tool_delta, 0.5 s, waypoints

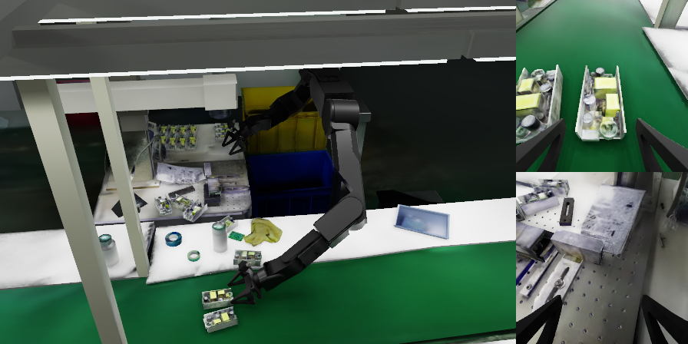R -141 1108 1813, -73 58 -36, -45 -1 89, 80. L -86 1204 1038, -88 44 -16, -18 -1 98, 73. Camera 1210, 0 56 83, 100 0 0

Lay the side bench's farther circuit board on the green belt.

R500500500500500500501 L520569438487475509511
